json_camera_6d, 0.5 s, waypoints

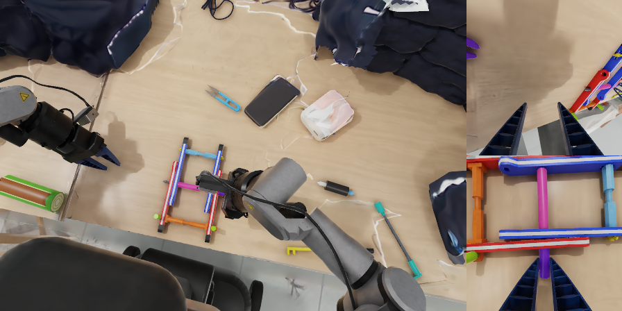R -16 103 891, -35 14 92, 20 -95 22, 14. L -329 26 887, 47 46 75, 88 -25 -40, 44. Camera 911, 0 -22 -98
{"right": {"position": [-0.016, 0.103, 0.891], "rotation": [-0.913, -0.265, -0.311, 0.203, -0.954, 0.219], "gripper": 0.014}, "left": {"position": [-0.329, 0.026, 0.887], "rotation": [-0.005, -0.851, 0.525, 0.881, -0.252, -0.400], "gripper": 0.044}}

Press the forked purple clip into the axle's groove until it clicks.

{"right": {"position": [-0.016, 0.103, 0.891], "rotation": [-0.913, -0.265, -0.310, 0.203, -0.954, 0.218], "gripper": 0.000}, "left": {"position": [-0.403, -0.047, 0.887], "rotation": [-0.655, -0.485, 0.580, 0.577, -0.816, -0.031], "gripper": 0.044}}
